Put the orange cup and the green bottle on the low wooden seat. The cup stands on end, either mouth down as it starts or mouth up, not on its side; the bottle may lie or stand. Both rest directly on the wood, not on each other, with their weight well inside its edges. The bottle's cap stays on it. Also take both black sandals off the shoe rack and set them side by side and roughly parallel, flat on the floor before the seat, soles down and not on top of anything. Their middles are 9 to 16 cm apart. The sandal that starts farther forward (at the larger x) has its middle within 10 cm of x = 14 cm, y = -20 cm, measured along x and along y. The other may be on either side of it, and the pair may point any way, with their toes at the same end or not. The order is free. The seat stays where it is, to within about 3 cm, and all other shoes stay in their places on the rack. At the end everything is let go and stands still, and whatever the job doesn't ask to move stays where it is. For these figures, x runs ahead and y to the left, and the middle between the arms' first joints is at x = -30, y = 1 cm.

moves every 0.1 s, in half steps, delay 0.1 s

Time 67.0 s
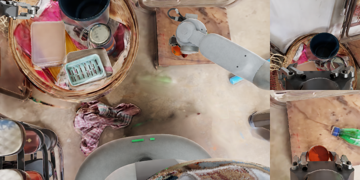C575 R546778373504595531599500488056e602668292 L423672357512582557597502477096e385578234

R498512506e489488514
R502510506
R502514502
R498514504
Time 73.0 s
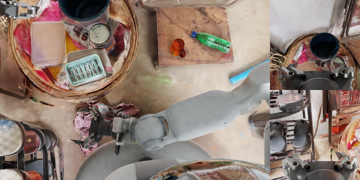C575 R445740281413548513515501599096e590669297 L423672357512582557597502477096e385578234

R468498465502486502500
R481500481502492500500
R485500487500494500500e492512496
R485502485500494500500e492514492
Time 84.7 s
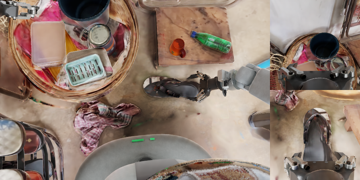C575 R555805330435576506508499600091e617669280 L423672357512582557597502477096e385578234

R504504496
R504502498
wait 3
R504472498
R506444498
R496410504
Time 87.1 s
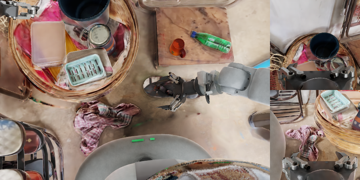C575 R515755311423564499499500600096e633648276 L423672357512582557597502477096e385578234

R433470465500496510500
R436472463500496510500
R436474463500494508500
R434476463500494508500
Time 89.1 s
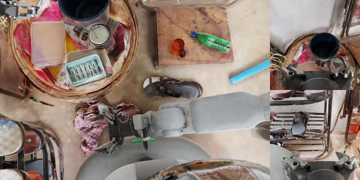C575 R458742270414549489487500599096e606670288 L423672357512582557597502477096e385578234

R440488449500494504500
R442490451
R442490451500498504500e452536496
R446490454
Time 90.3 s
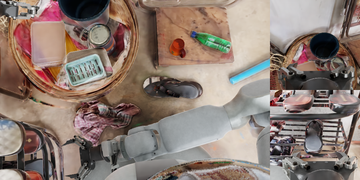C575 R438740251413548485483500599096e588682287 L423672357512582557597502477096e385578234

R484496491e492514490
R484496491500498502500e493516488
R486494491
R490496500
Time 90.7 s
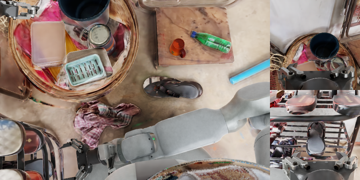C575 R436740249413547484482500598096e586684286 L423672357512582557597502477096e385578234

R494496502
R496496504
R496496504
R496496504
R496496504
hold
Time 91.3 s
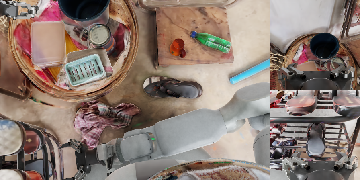C575 R435740249413547484482500598096e585685285 L423672357512582557597502477096e385578234

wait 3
R482512493500502500494
R462526488500502500494
R451534482500502500495
R447538482
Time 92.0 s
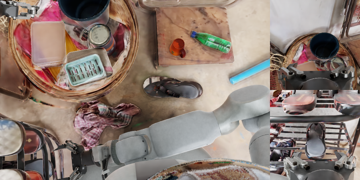C575 R429743248413547486484500599090e580688283 L423672357512582557597502477096e385578234

R449542480500502500500e451538466
R449544482e454538462
R446538488
R442532493
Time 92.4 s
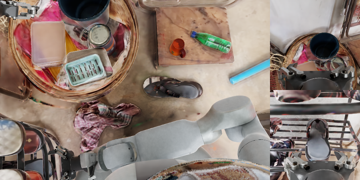C575 R419752245413547487485500599090e570694278 L423672357512582557597502477096e385578234

R442524491
R444520490e449522468
R466508493500500500460e473516475
R488502497498502500460
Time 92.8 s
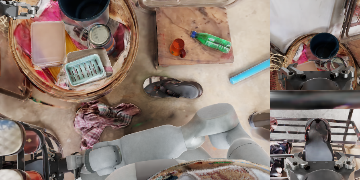C575 R409755243413547487485499599080e562697274 L423672357512582557597502477096e385578234

R498500502500500500470
R500502500500500500475
R500502500500500500475
R502500500500500500476
R506484502
R510466502
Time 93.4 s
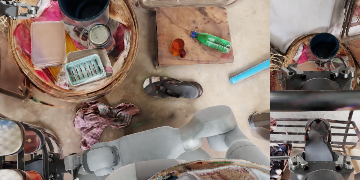C575 R409755243413547487485500599075e562697273 L423672357512582557597502477096e385578234

R520448507498498504490
R530440509498498508490e548496508
R539442516500496508490e560494507
R543442514498496510490
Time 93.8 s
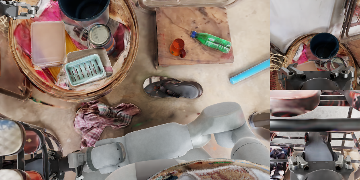C575 R415745244412544485483500598075e568696275 L423672357512582557597502477096e385578234

R528462511500498506490
R512484507
R500494498
R498494500
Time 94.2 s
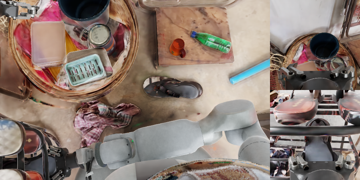C575 R418741246411542484482500598075e573695276 L423672357512582557597502477096e385578234

R500496500
R500496500
R498496500
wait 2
R519502517
R539508534500498500490
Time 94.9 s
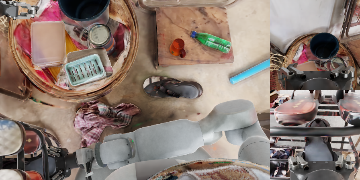C575 R419740246411542483482500598075e576694277 L423672357512582557597502477096e385578234

R554514546
R556514549
R558510545
R560508543
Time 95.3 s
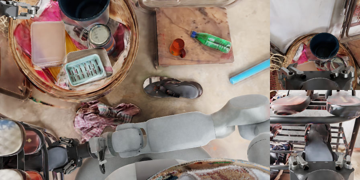C575 R430742255411542483481499598075e585690280 L423672357512582557597502477096e385578234

R562504543498500498490
R562502541
R562500543
R564500539500500498490
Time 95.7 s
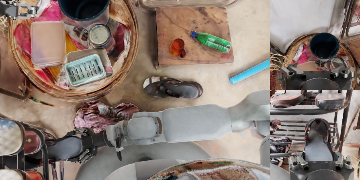C575 R441742263411542482480500598075e595684281 L423672357512582557597502477096e385578234

R564498539500502496490
R564496537
R565494535
R567496535500502498490
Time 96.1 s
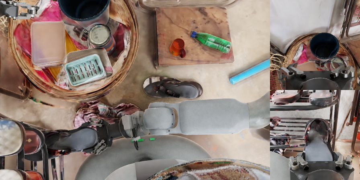C575 R454741270412543483481500598075e606678281 L423672357512582557597502477096e385578234

R566496537500504498490
R567496535500504498490
R567500533500504496490
R567500533
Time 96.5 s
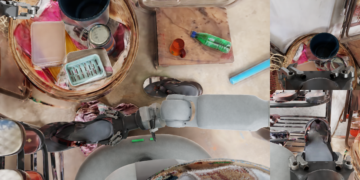C575 R467741277412545485483500599075e616672279 L423672357512582557597502477096e385578234

R567500531500504498490
R569504533500506496490
R569506529498506496490
R569506531500506496490
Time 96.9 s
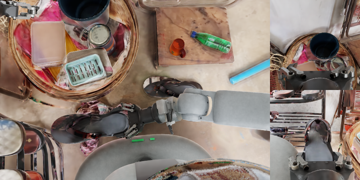C575 R479741283412546487485500599075e625665275 L423672357512582557597502477096e385578234

R571510529500506494490
R571512527500506494490
R569514525500506494490
R569518525500506492490
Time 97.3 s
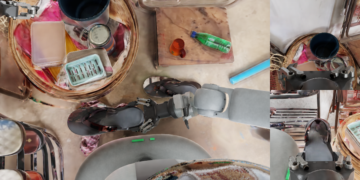C575 R492742288413549491489500599075e632659270 L423672357512582557597502477096e385578234

R571522523500506492490
R571524521498506492490
R573530517498506490490
R571530517501506488490
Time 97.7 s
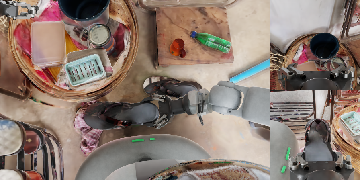C575 R506746293416554494493500600075e637655266 L423672357512582557597502477096e385578234

R569532513501506486490
R569534513499508486490
R570536509499506488490
R570538509499506486490
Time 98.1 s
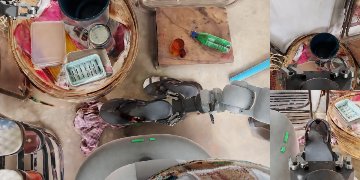C575 R518752296420560498497500600075e641651262 L423672357512582557597502477096e385578234

R570540507499506486490
R568542505499506486490
R568544505499506486490
R566546503499506486490
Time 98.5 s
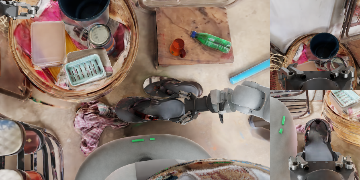C575 R531759298426567501501499600075e643648259 L423672357512582557597502477096e385578234

R566548501499506486490
R564548501499506486490
R564550499499504488490
R562552499498504490490
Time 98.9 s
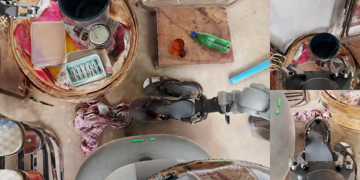C575 R542767300432573504504499600075e644648257 L423672357512582557597502477096e385578234

R560554499498504492490
R558556499498504494490
R548564496498502494490
R536570494498500494490
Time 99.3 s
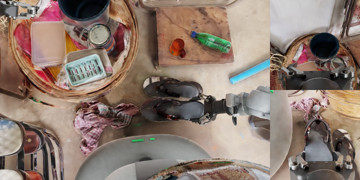C575 R553778300435576505506499600075e643650257 L423672357512582557597502477096e385578234

R528572493496500494490
R528572493496500492490
R524570495498500492490
R516562493
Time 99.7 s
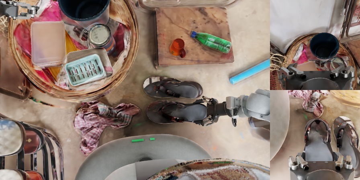C575 R558790300438579505506499600075e640655260 L423672357512582557597502477096e385578234

R512546493
R512540491498500494490
R510538490498500494490
R508536490
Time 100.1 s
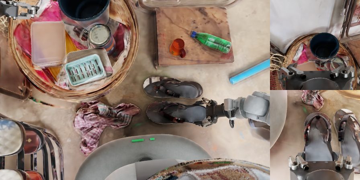C575 R560798300440580505506499600075e637660262 L423672357512582557597502477096e385578234

R506528492
R504522492498500496490
R504520492
R504522490
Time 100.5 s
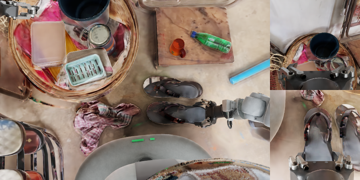C575 R560801300441581505506499600075e635662263 L423672357512582557597502477096e385578234

R506522490
R506522490498498496490
R504518492
R504512490498500498518
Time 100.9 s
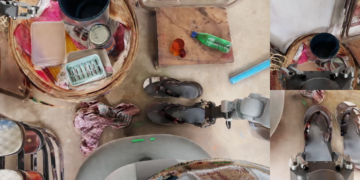C575 R560804301442581505506498600075e634664263 L423672357512582557597502477096e385578234

R504508490498500498518
R504506490498500498515
R504504494498500498505
R504504494
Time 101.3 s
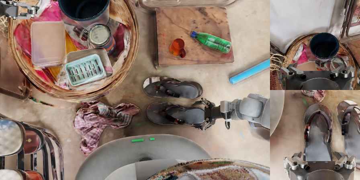C575 R560805300442582504506499600091e634664263 L423672357512582557597502477096e385578234

R502504496
R502502496
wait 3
R500478500
R500458500
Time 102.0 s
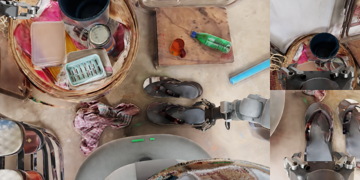C575 R560804299443582503506500600091e635662263 L423672357512582557597502477096e385578234

R502434504
R504422504
R502410510
R501404516
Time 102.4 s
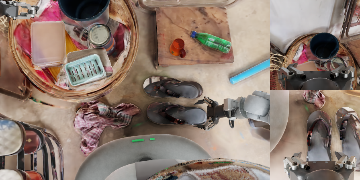C575 R561790299443582503506500600091e640654260 L423672357512582557597502477096e385578234

R501400518
R501400518
R501438512
R500476508
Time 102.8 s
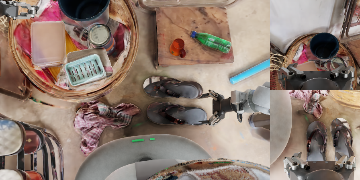C575 R561773302443582504506499600091e645645255 L423672357512582557597502477096e385578234

hold
hold
hold
hold
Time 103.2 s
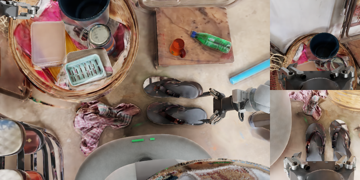C575 R561773302443582504506500600091e646644255 L423672357512582557597502477096e385578234

hold
hold
hold
hold
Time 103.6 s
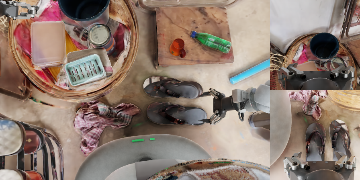C575 R561773302443582504506499600091e646644255 L423672357512582557597502477096e385578234

hold
hold
hold
hold
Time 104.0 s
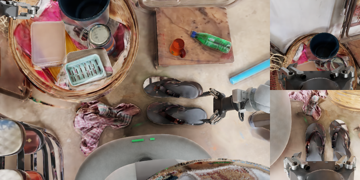C575 R561773302443582504506499600091e646644255 L423672357512582557597502477096e385578234

done
